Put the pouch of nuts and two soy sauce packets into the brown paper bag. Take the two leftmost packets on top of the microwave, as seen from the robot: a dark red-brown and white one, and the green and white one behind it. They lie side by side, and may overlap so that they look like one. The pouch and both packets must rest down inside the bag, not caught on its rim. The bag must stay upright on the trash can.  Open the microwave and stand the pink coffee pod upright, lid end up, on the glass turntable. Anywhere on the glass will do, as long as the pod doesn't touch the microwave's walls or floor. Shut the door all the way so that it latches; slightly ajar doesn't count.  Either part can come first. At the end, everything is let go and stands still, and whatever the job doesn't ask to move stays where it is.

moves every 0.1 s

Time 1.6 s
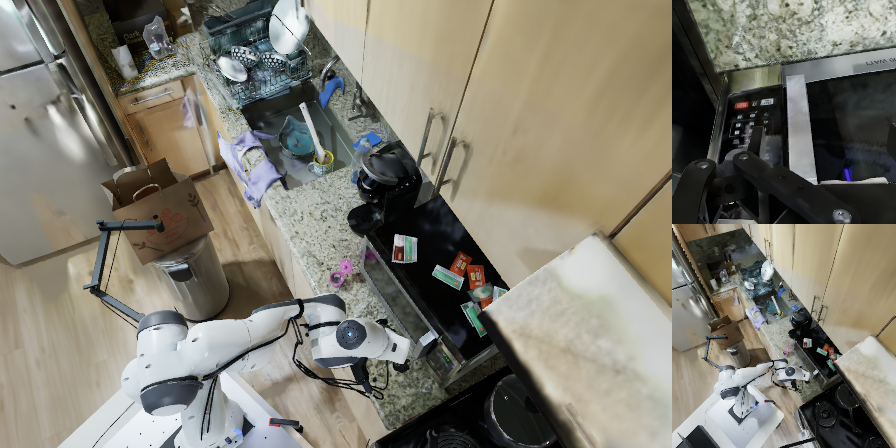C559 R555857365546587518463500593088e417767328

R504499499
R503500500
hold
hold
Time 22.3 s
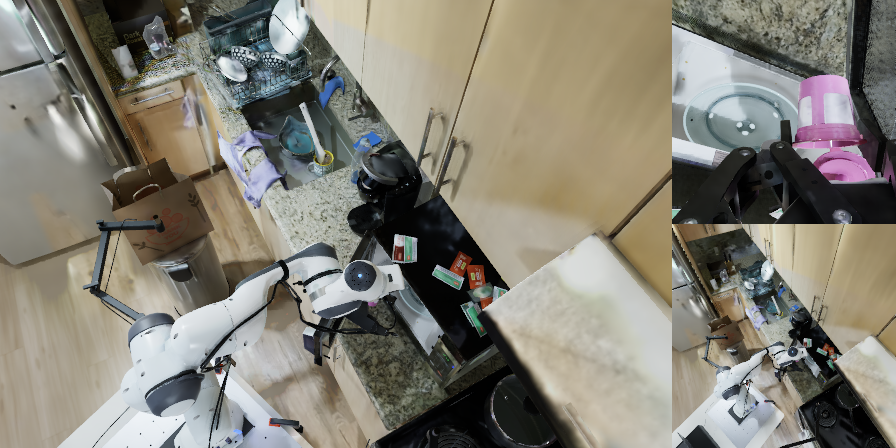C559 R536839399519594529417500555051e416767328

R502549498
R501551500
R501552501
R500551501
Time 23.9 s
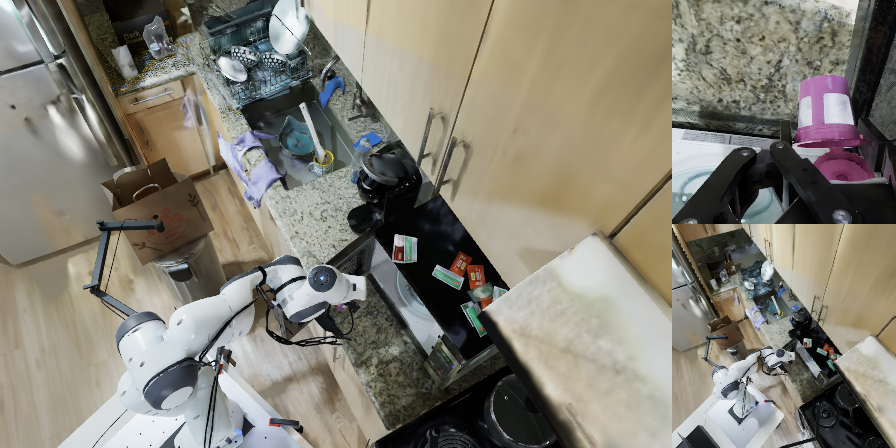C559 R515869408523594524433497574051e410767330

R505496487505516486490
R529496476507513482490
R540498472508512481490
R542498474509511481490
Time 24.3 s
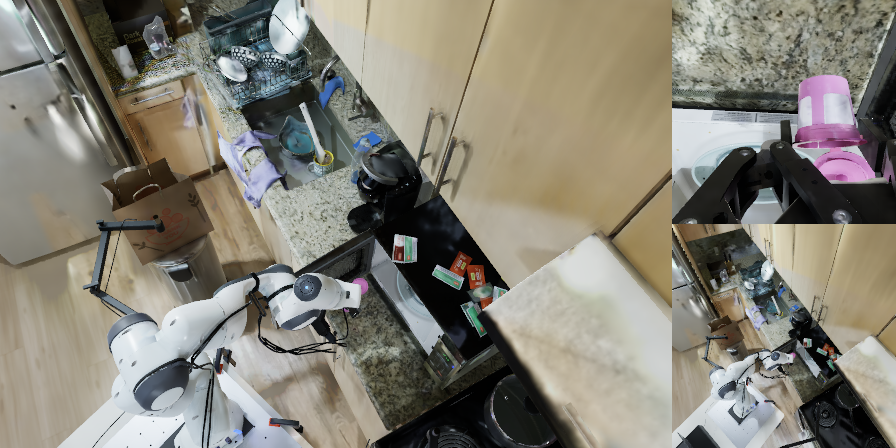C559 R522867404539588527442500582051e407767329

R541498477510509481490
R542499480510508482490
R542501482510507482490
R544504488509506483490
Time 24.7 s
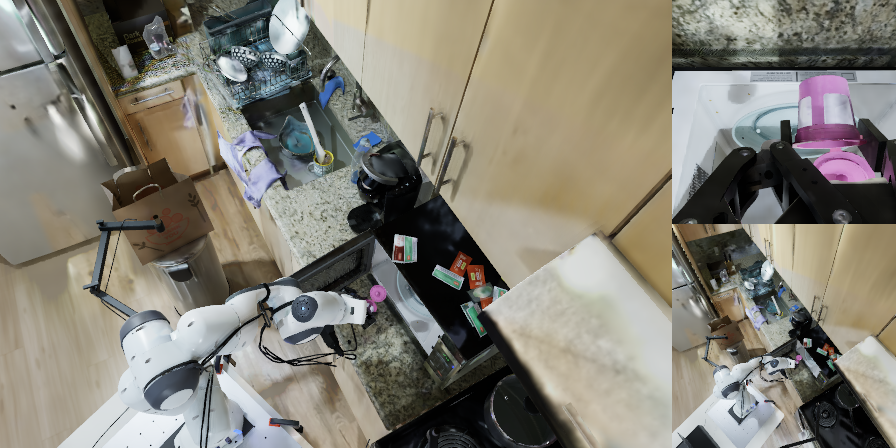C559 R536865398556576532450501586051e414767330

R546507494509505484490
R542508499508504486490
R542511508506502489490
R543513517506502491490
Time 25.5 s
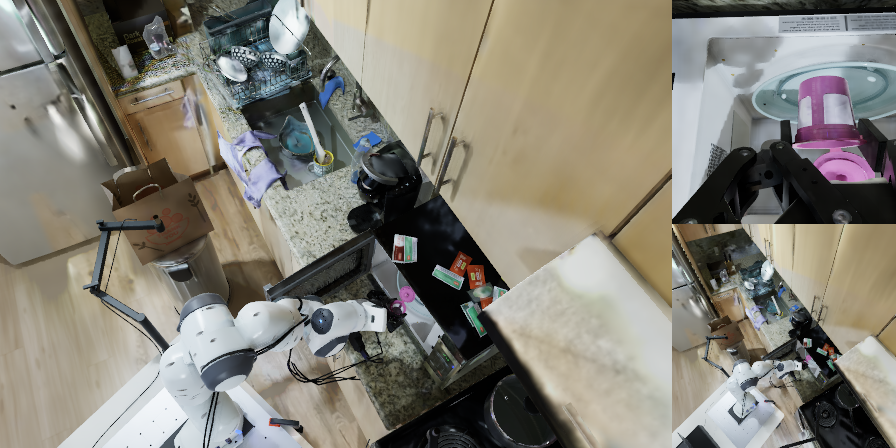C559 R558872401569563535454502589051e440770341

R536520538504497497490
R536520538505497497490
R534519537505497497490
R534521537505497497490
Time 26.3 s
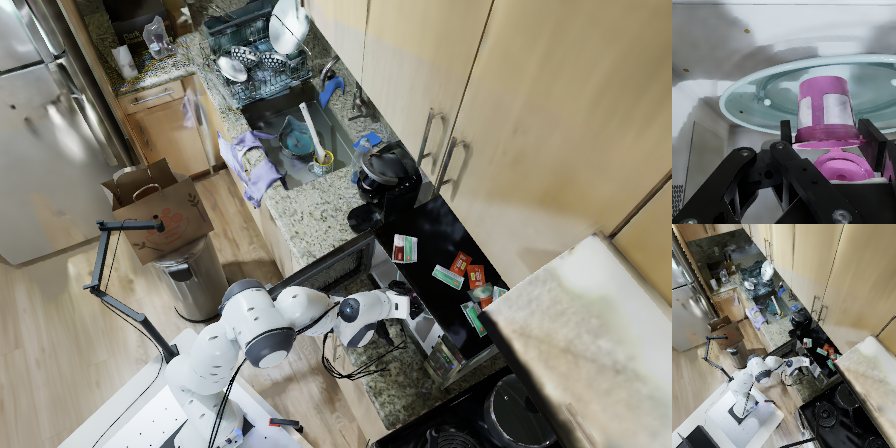C559 R578885416570561537451504587051e460784356

R509513519505498499490
R504512516505499499490
R500507513505499499490
R497502512505499499490
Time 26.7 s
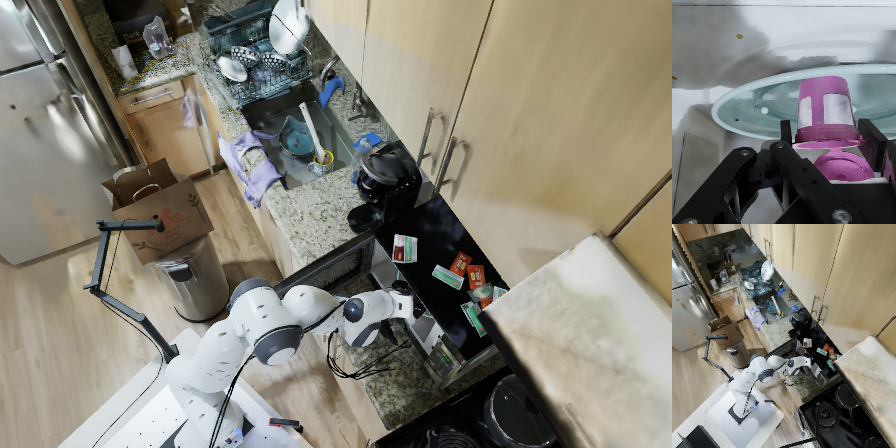C559 R581888418570561537450504587051e464788359

R495501510505499499521
R494501510505499500521
R494501509505499500521
R494500510505499500514
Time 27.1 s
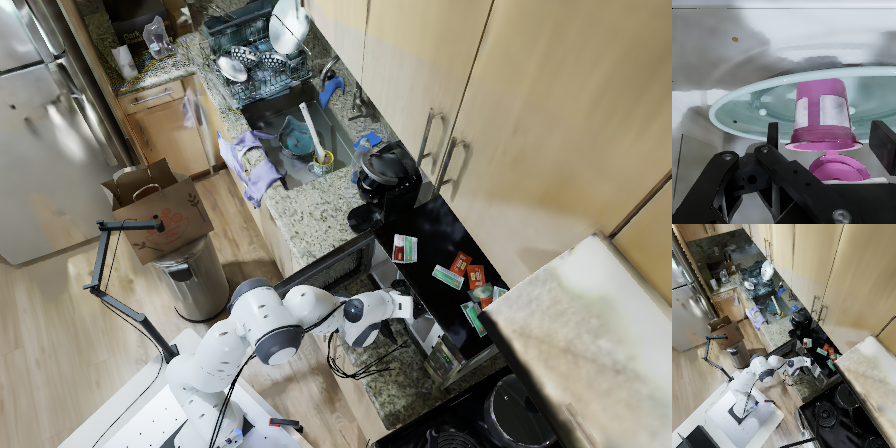C559 R581889419570560538450502587070e464788359

R483495502504499499505
R472490492
R462486483501499501500e476475481
R453480477e466467475
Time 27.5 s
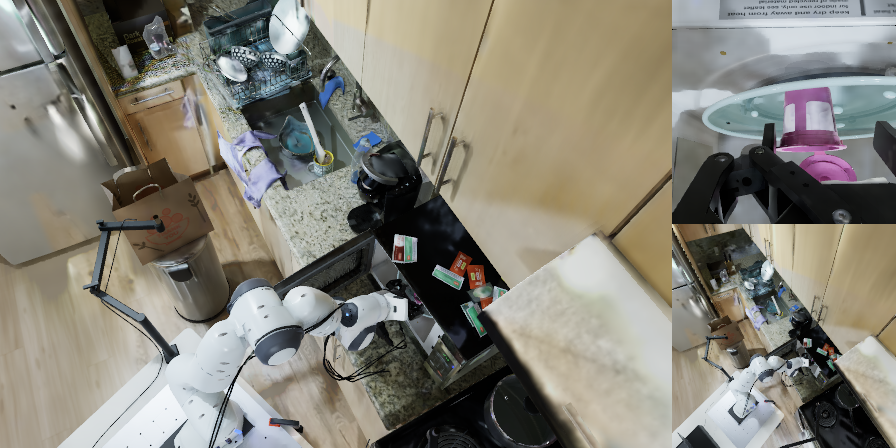C559 R576888418570558541450499587073e463787358

R450472474498500504500
R448466473496499505500
R447465472495499506500
R446466472494499507500
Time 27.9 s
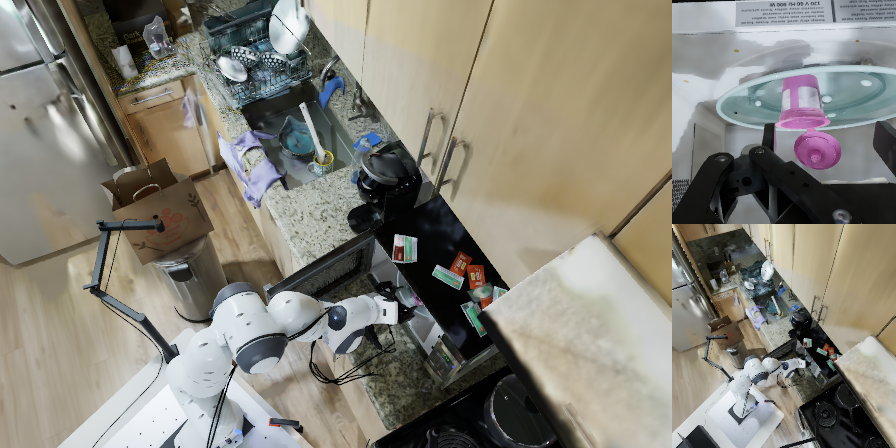C559 R567880413569560541450498587073e454778351

R445468471493499508500
R445469472493499508500
R444470472493499508500
R444471473494499508500
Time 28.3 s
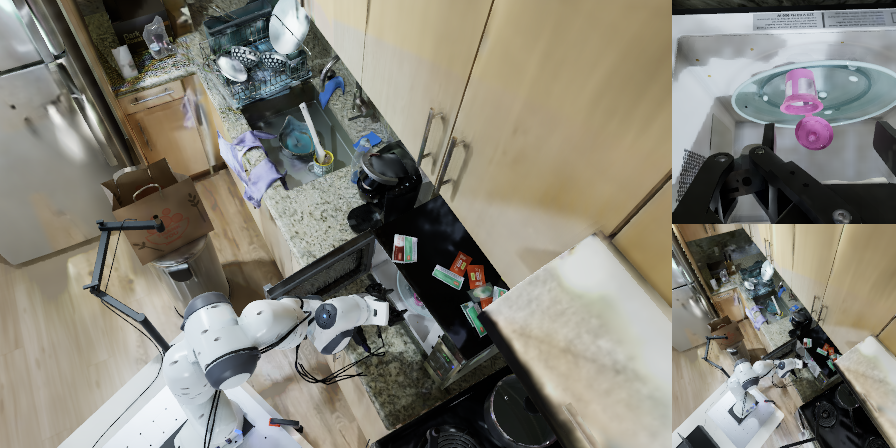C559 R557871406566565538451499587073e441771341

R454480480495498506500
R465488485497498505500
R476497488497498503500
R483503491497499503500
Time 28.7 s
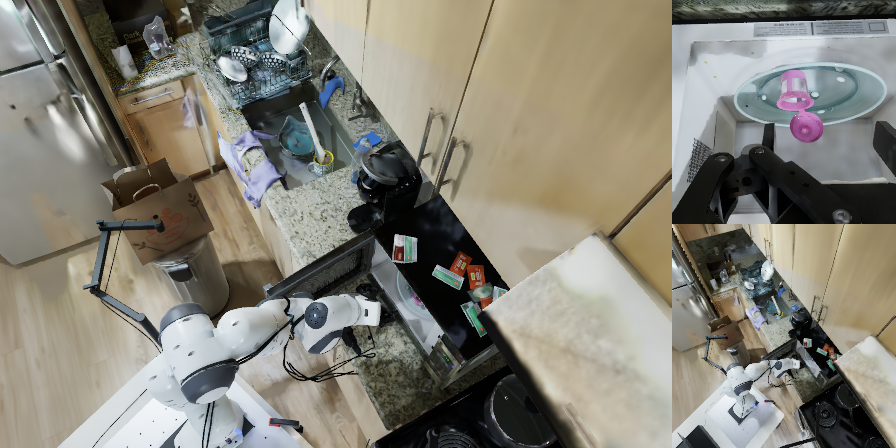C559 R550866403564567537450499587073e431768334

R487505493497499503500
R489504494498499503500
R491500495
R493498496
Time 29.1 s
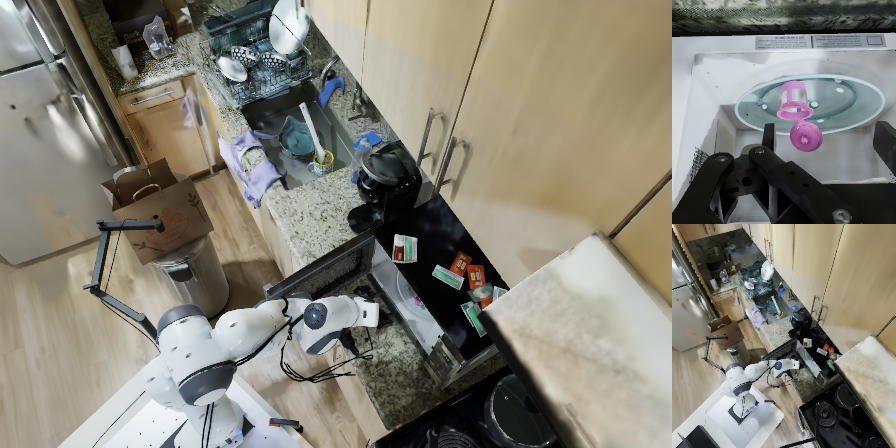C559 R548868402562569536450500586073e430767333

R495498497
R497499499
hold
hold
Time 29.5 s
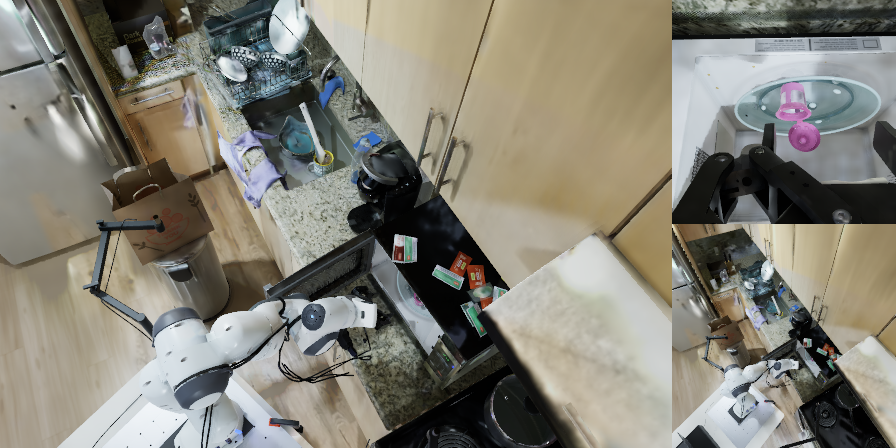C559 R546867401562570536449500586073e428767331

R502501501
R503501500
R503501500
R503501501
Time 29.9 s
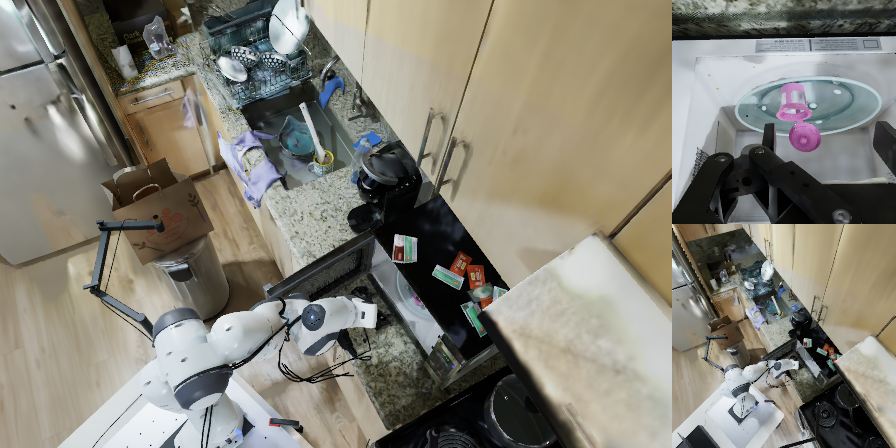C559 R546867401562570536450500586073e428767331

R502501501
R502500502
R502500502
R487487510500500499488
R471474519500500499488
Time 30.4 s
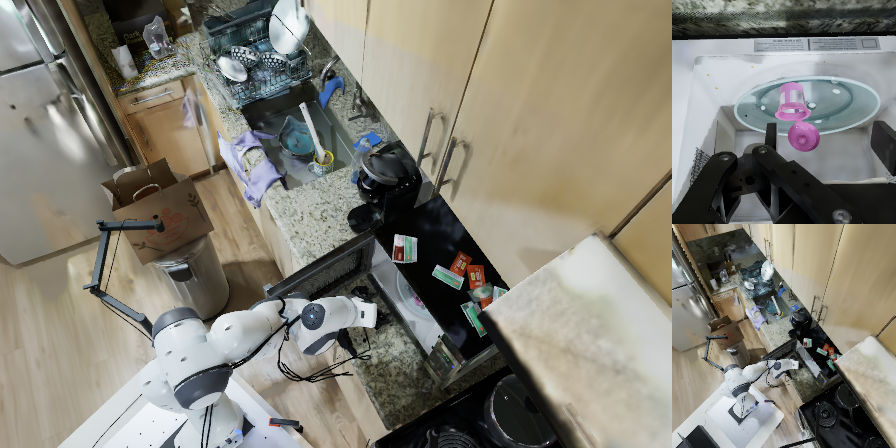C559 R545867402562569537450499586065e426767331

R457461525499500499480e436499499
R446452525499500500488
R441449519499501500478
R440450514499503500487
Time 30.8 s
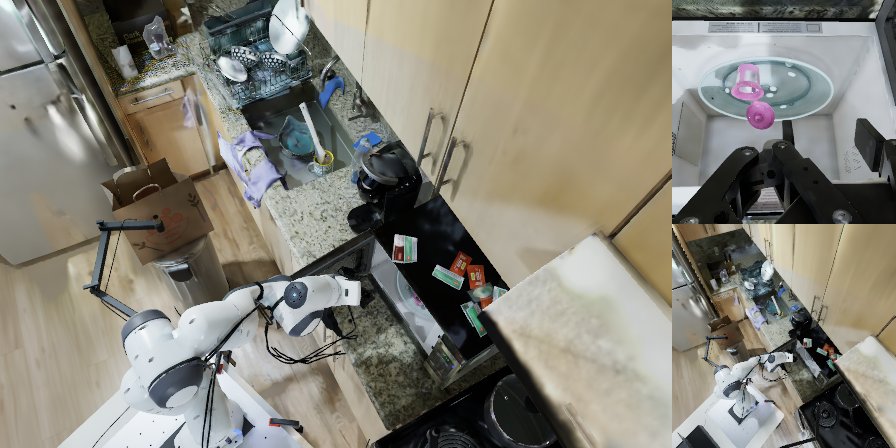C559 R532854414561570539447500585045e411767330

R440452512500504500477
R442455512500504499485
R448462513500507500478
R454470514500509501484
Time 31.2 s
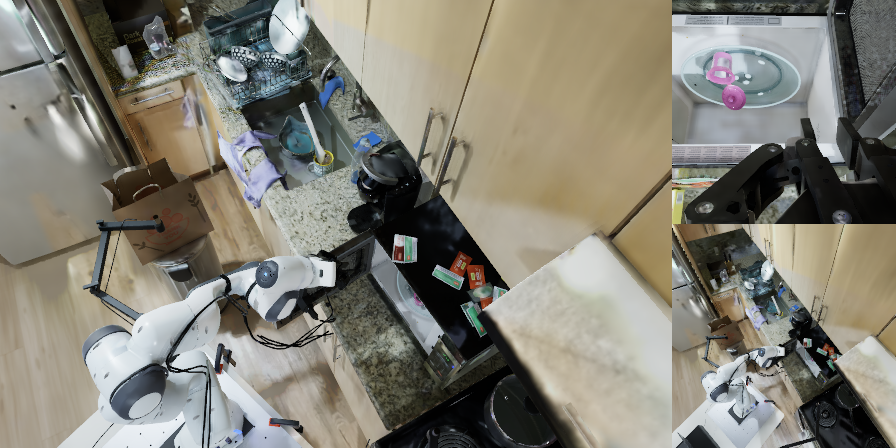C559 R518842420561570538447500585023e394770325

R460475515500511502492
R467481519499516504494
R471485524498521506494
R482490519499519505494e476512532
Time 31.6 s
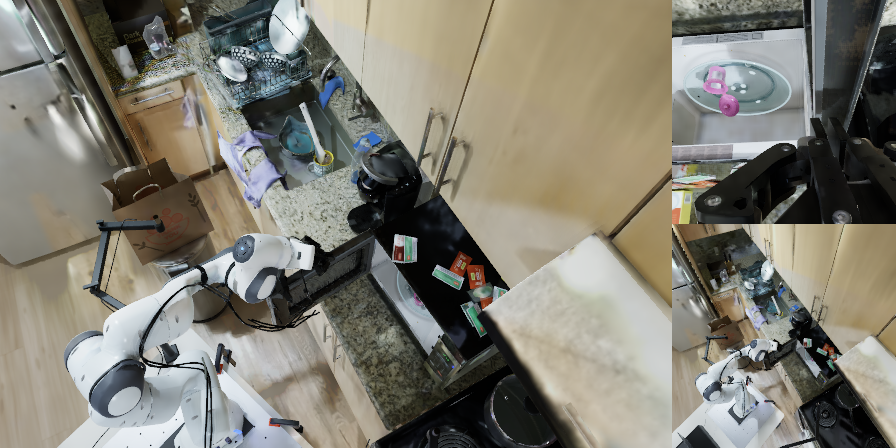C559 R503835427562573529458500591009e382775326

R486494522499521505500e483510539
R489498523499525506500
R488506527498528507493
R486511531498529508493
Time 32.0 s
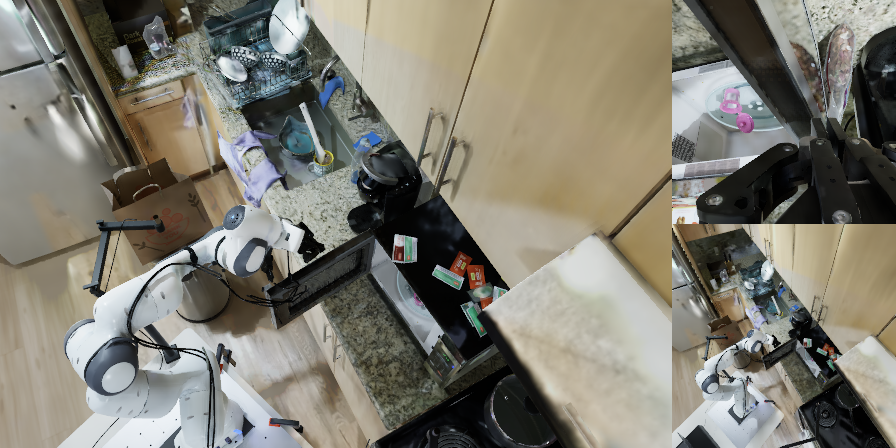C559 R497836434561578514478500598004e377778336

R492524524499522506494
R500535516500516504500
R506543508501511503500
R511538490501506503500
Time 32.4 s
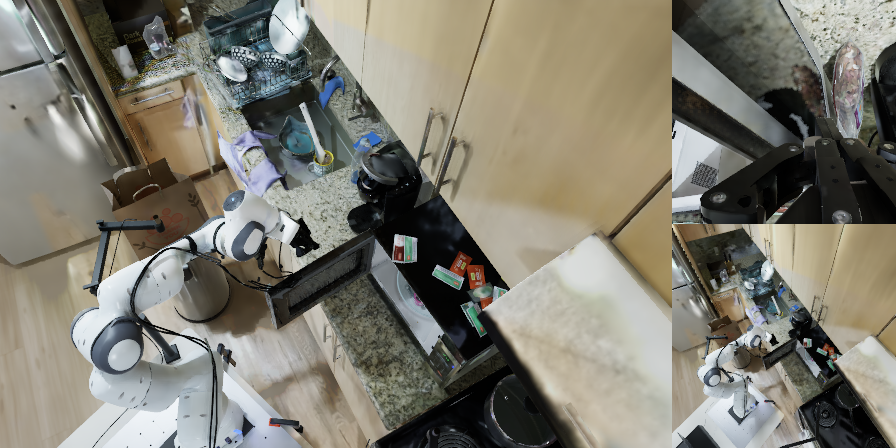C559 R494845438559581503492502600001e378779344

R514530475501502501500
R516522469
R515514461502497499500
R513507457502494499500
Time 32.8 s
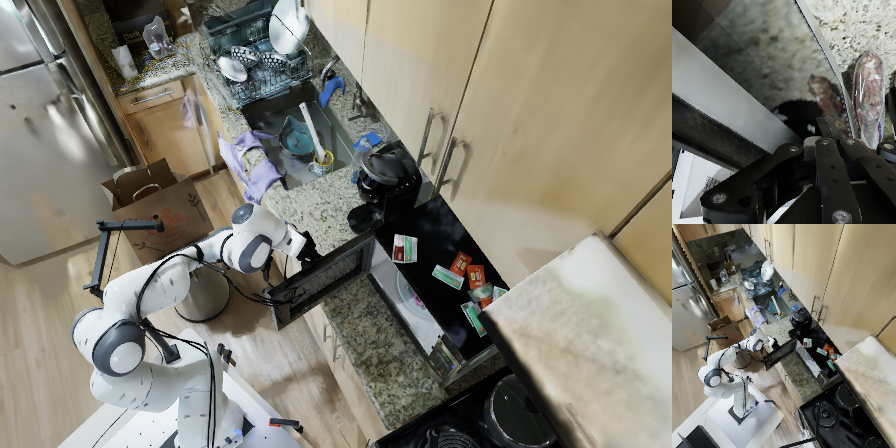C559 R497851430557582504492501600001e379778342

R512504451501493498500
R514504447501492498500
R515504446501492498500
R517502448501492498500
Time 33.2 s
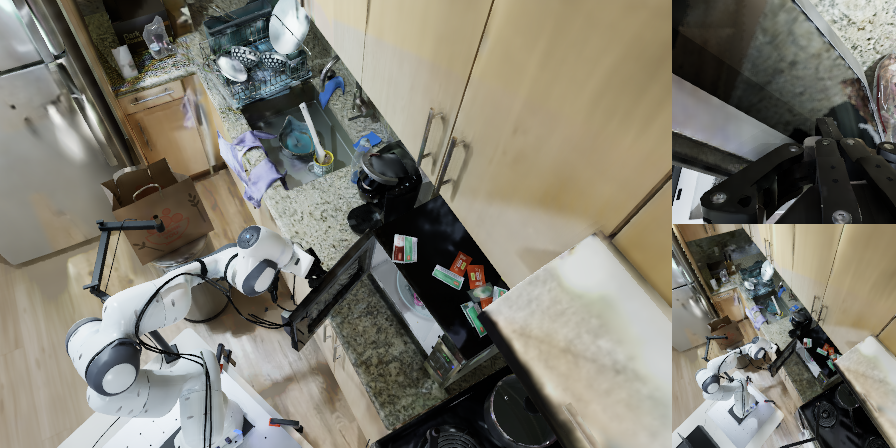C559 R502852417556582508484501599001e378777334

R521501450501493497500
R524500453502493497500
R526500455502493497500
R530500457501493498500
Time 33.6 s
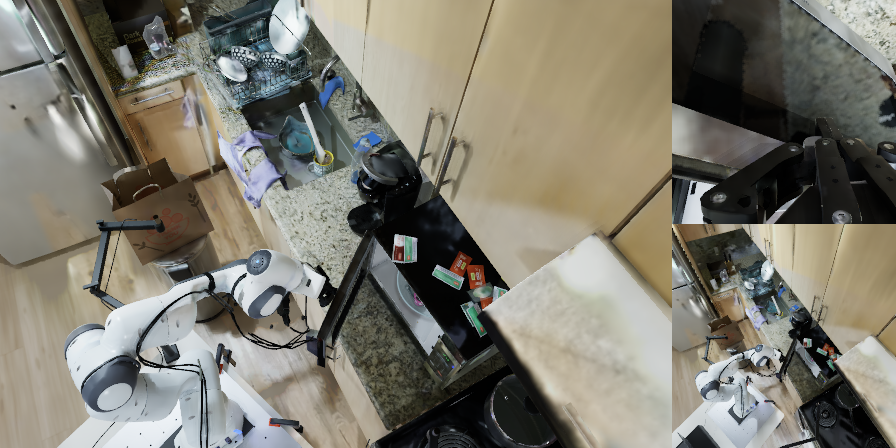C559 R509852403556582513477501597001e379777328

R533500460501492498500
R535501464501492498500
R538502469501492499500
R542504473501493499500
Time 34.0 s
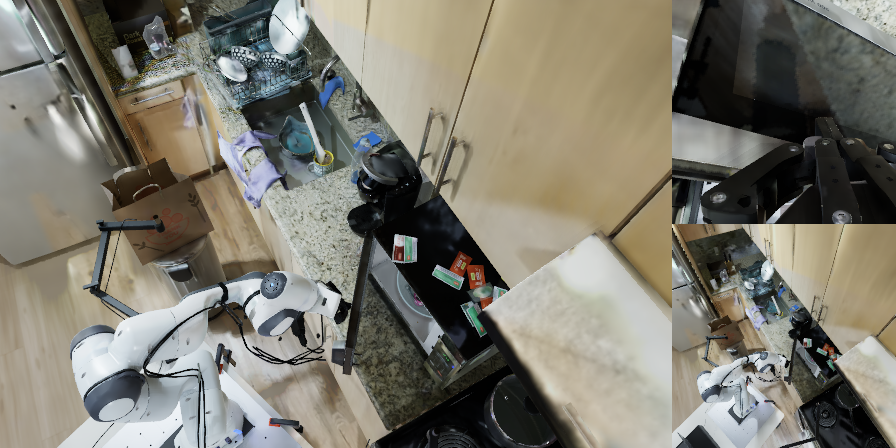C559 R519851392555581517469501595001e384774325

R544504476501493499500
R548503480501493499500
R552502483501493499500
R554501485501493499500
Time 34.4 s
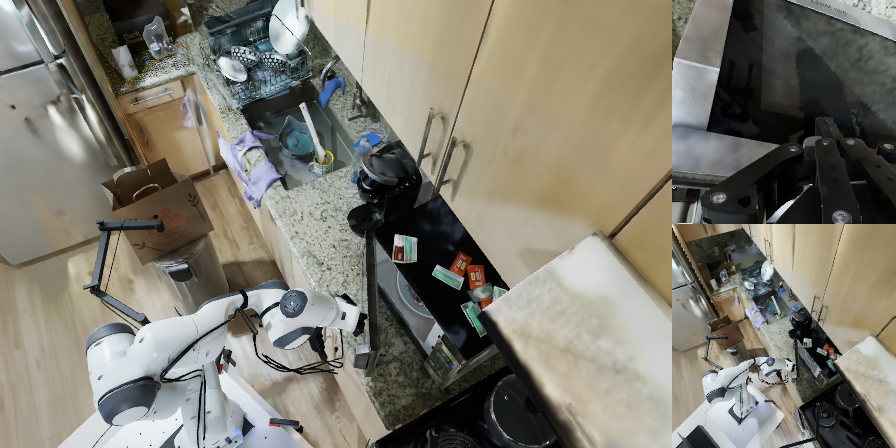C559 R530852384554581521463501593001e394771324

R557502489501493499500
R558502492501494499500
R559502494501494499500
R561501497501494499500
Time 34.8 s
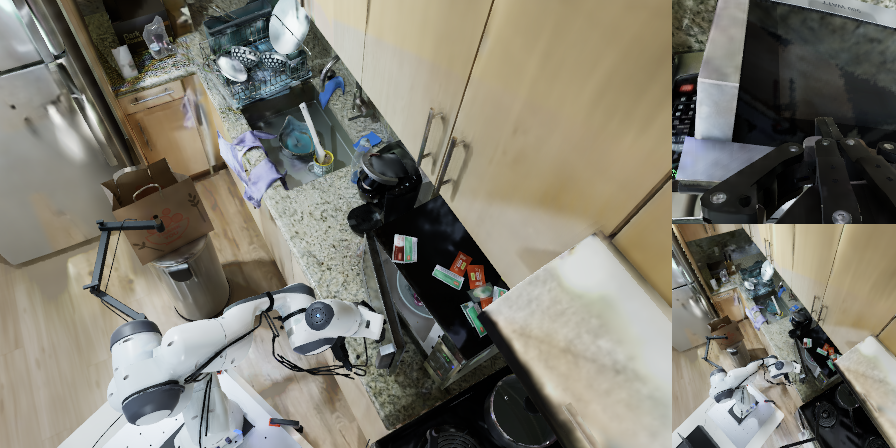C559 R544852381552582525457500590001e407768324

R562501499501494499500
R557501500500496499500
R553501502500496499500
R549501504500497499500
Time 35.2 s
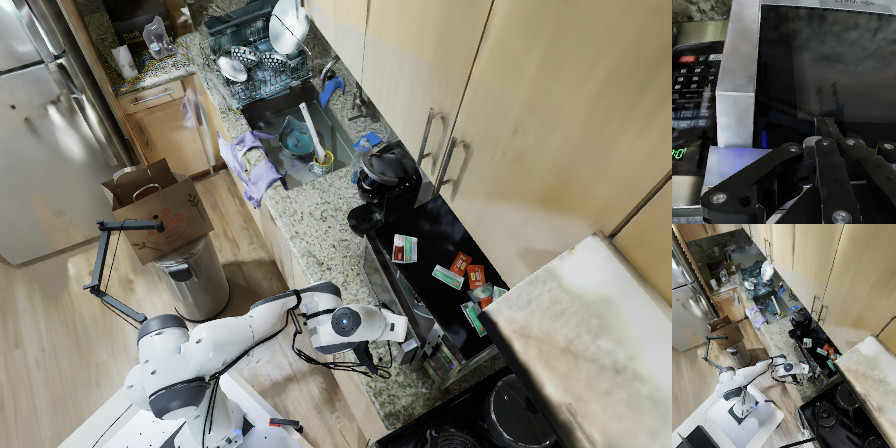C559 R558852381551581528452500588001e420767327

R545501505500497499500
R542501505
R531501504
R522500503
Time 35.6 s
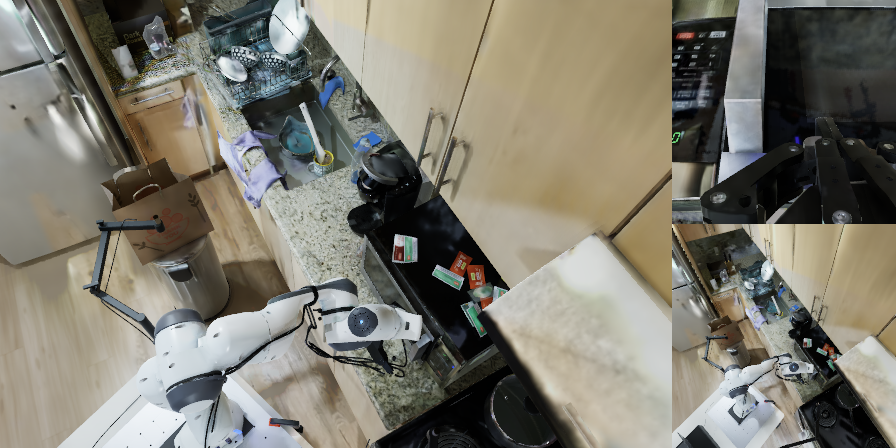C559 R565852382550582529450500586001e427767330

R518499502
R516499501
R512499500
R509500499
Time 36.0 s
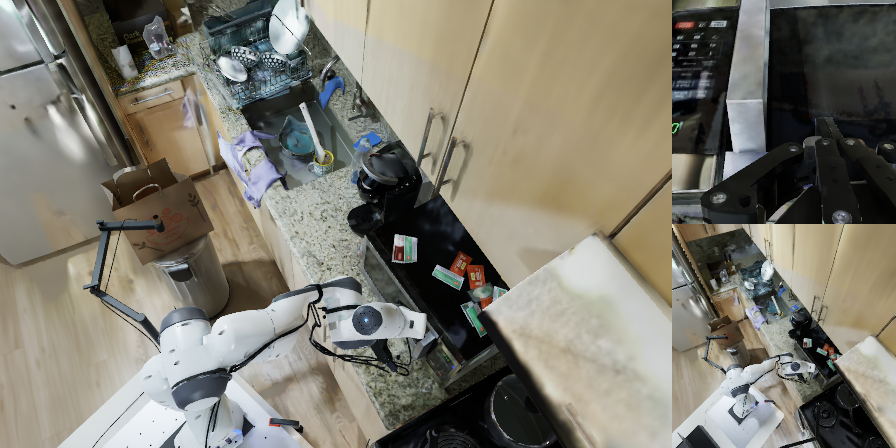C559 R568852383550581529450500586001e430767331

R507500499
R505500500
R490501500501501498500
R475502499501502497500
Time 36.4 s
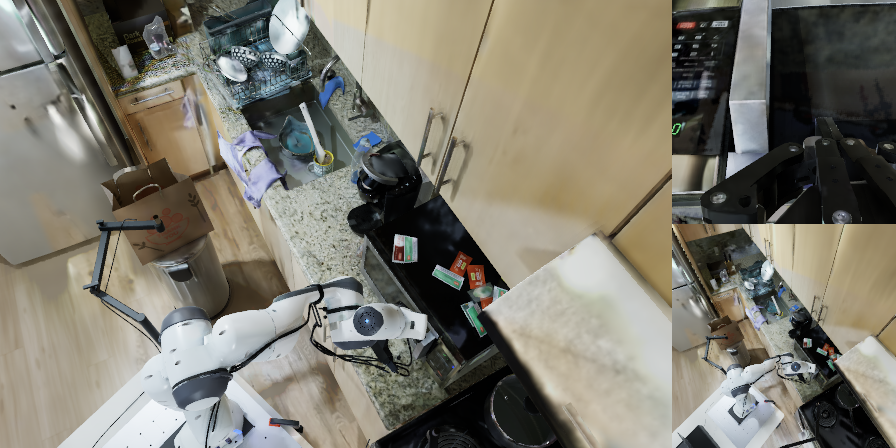C559 R568852382551581529450500587001e429767331

R463503498501503497500
R449503501502505497500
R440501503502506497500
R438500502502506496500
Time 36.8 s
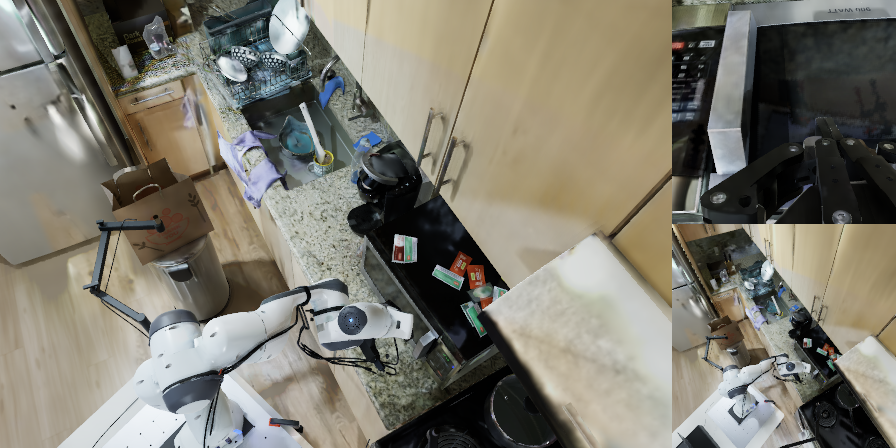C559 R559854384553580529452500588001e424767329

R440501508501507496514
R443502514501507496510
R449504518500507497506
R455505523500507497507
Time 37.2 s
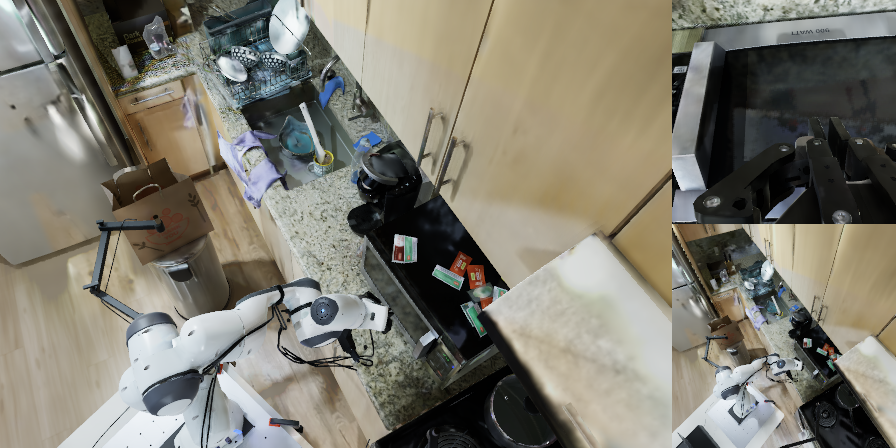C559 R546855391555578528456499590012e413767328

R461506526499508497510
R466506526499508497507
R468507527499508497510
R470507527499508497510
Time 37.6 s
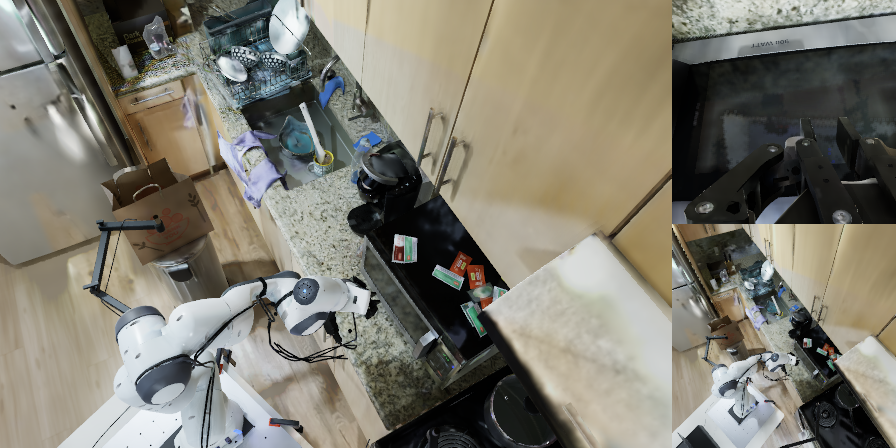C559 R537856403557578526460499592026e408767333

R472507525499508497507
R473507526499507496508
R474507527499507495508
R476507526499506495508
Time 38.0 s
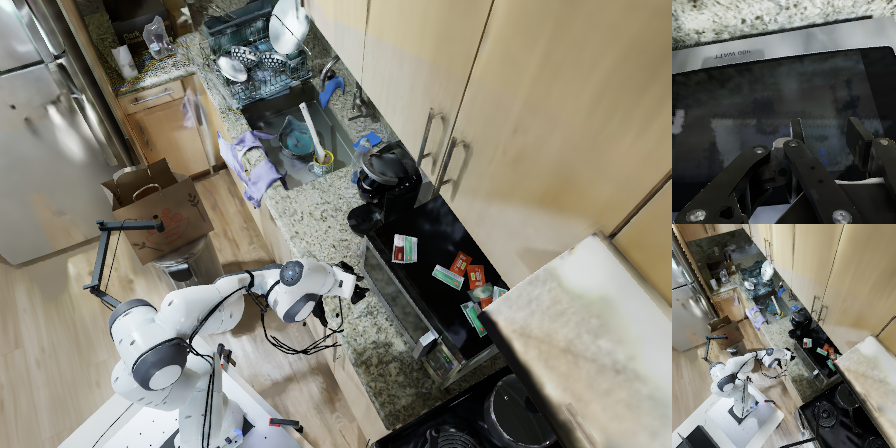C559 R530858413559577525464498593037e404768339

R478507527499506494508
R480507529500505493507
R483507528500504492505
R484508529500503491506
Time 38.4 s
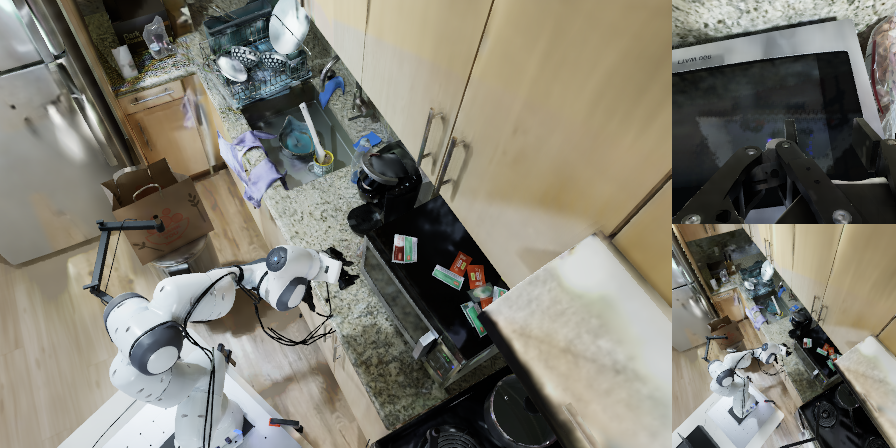C559 R522859427562574526465497594046e399771346

R485509529500502490506
R487509528500502489500
R488510529500501488505
R490511529500500487505
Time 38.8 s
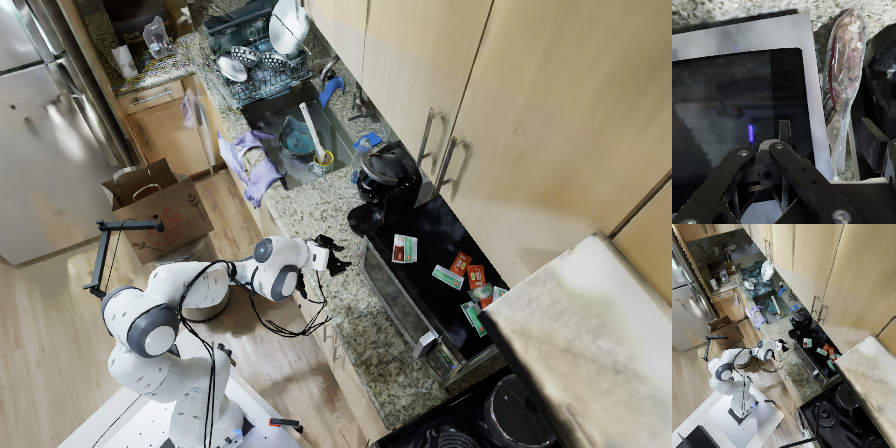C559 R516860440567568530463496593054e395774354

R491512526500500487500
R496512515499501489500
R498512510499501490500
R500512507499501491500
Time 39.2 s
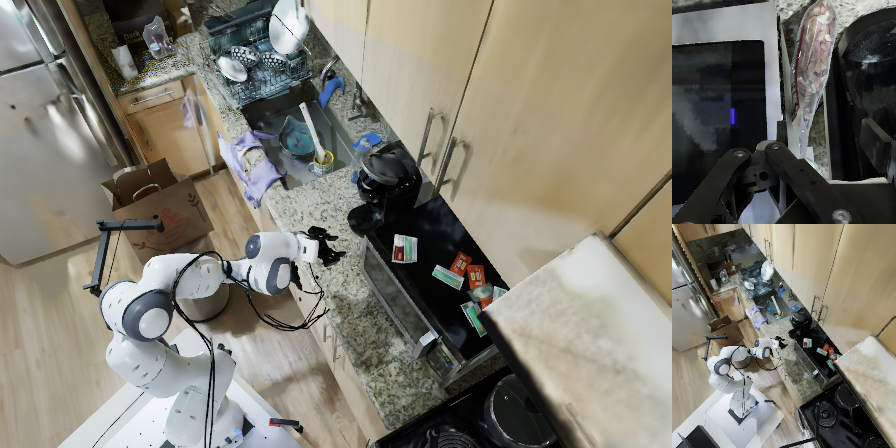C559 R512861450572561534460496591056e390779362

R500512507499501492500
R501513505499502493500
R502513503499502494500
R503513501499502494500
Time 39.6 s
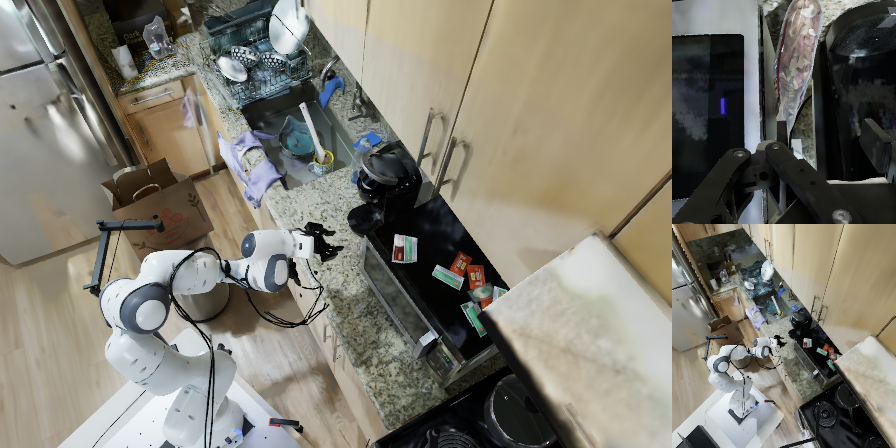C559 R511861454573558536458497591056e387782366

R503513499499502494500
R503513499499502495500
R503514498499503495500
R504514497499503496500
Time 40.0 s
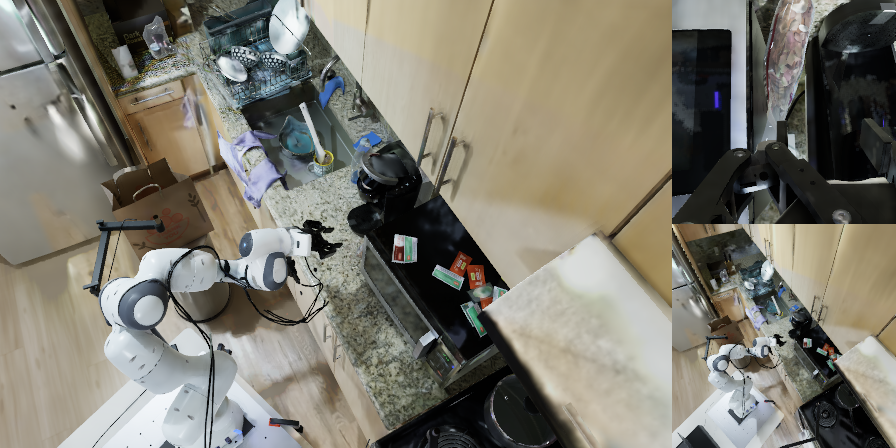C559 R510861457575555537457498590056e385785368

R505514495499503496500
R506514492498503497500
R506514490498503497500
R506514490498503498500
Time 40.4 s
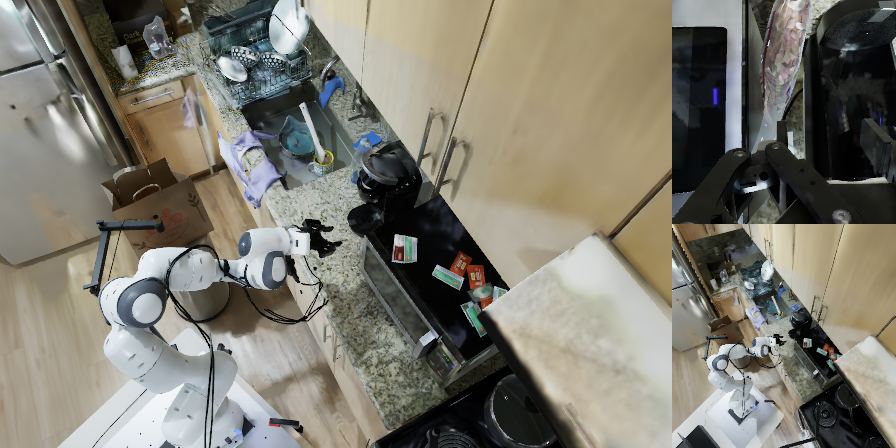C559 R509861458575554538456498590056e384786370

R506514490499503498500
R506514490499503498500
R505512490499503498500
R503509492
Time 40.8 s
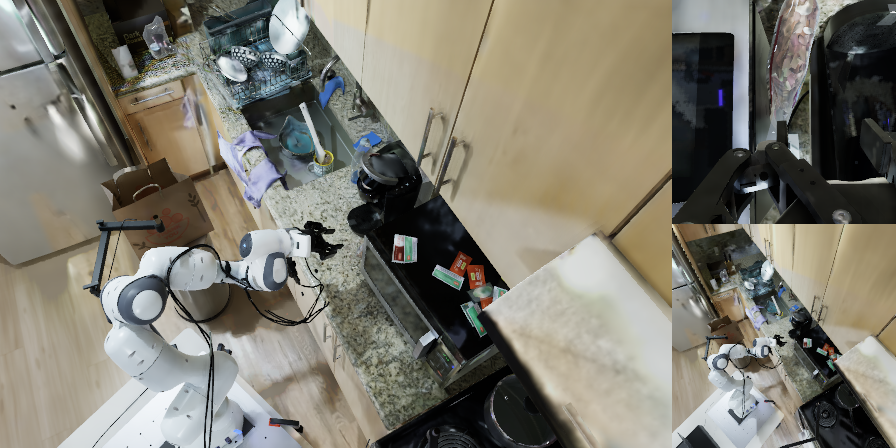C559 R511864457577553536458499591056e384788372

R501505494
R500501497
R499499499
hold
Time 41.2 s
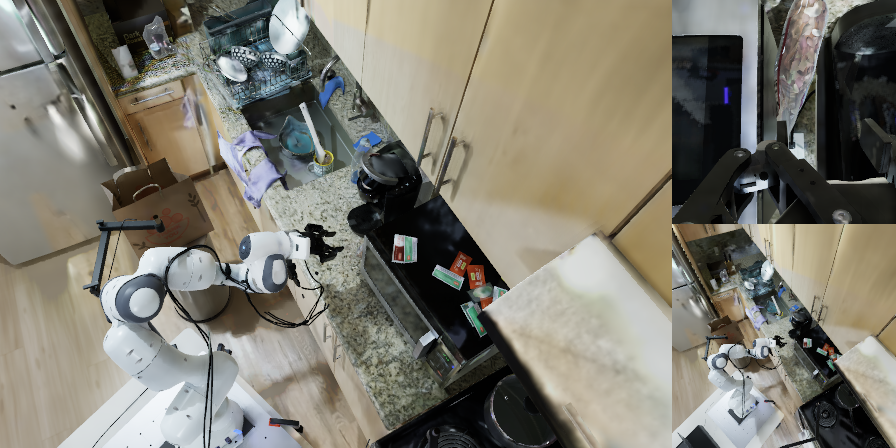C559 R511865455578552534459500591056e382790374

hold
hold
R511504504501500500500
R523508506501500498500
R534513509502501497500
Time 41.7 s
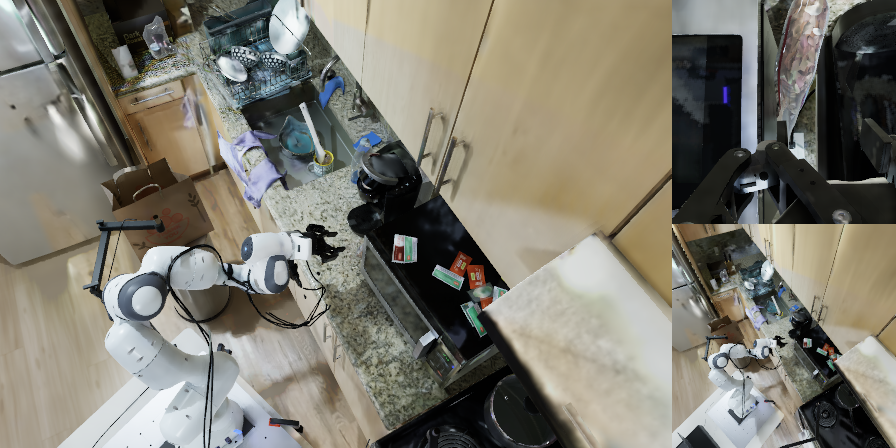C559 R514866456578552535459500591056e384791376

R542514511502502495500
R542513514501502495500
R540511517501502495500
R532508518500501496500
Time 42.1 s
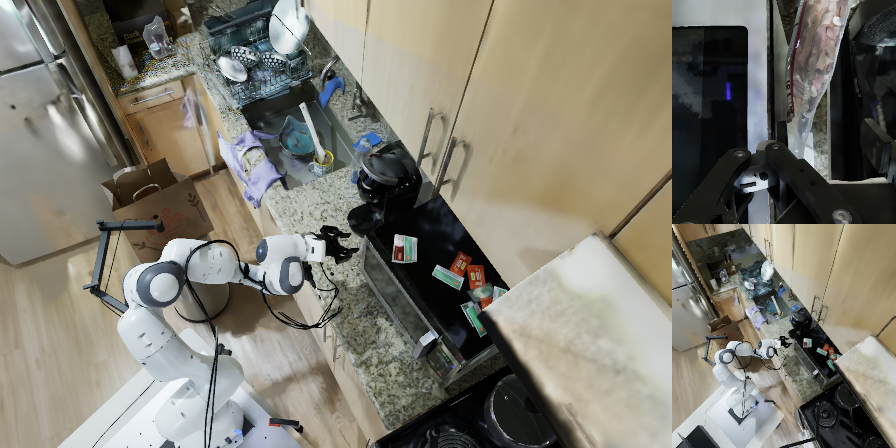C559 R524870457580549534461499592056e391796385

R527505519
R523503518
R521502518
R515500515
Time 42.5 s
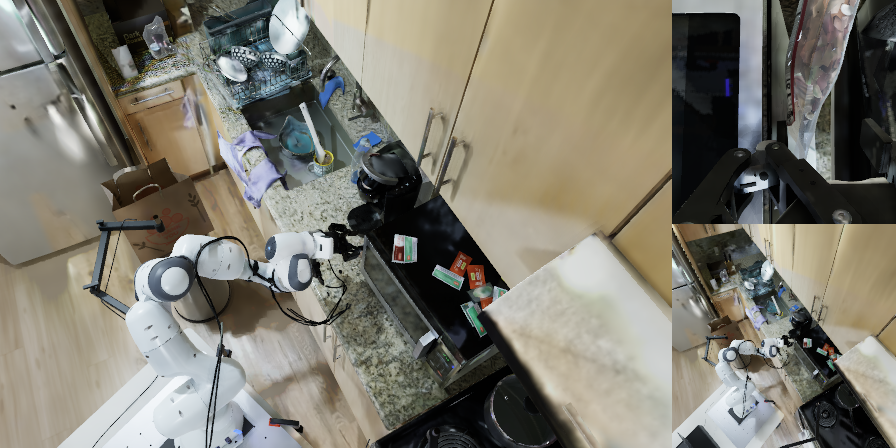C559 R531872461581548534461500592056e396799390

R510499511
R503495514501500499482
R499492518501500500482
R501490521500500500473
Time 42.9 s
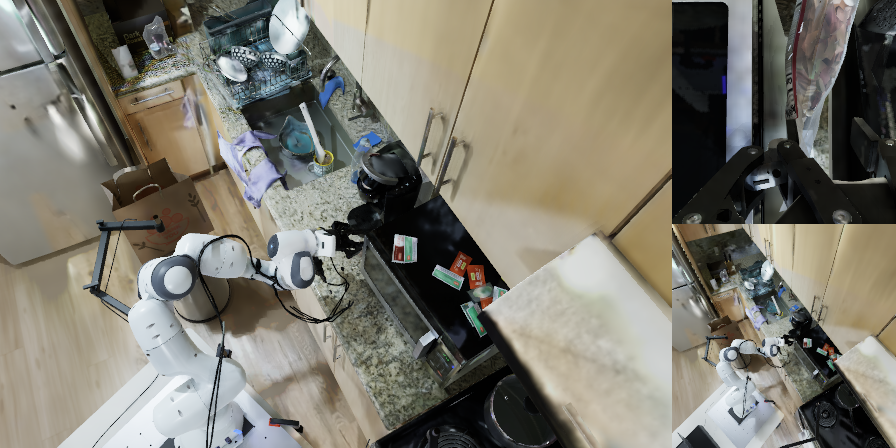C559 R532871463581547534461500592043e397800391

R505489522500500500483
R511489520499501500486
R516490518499501500495
R514493513499501501493
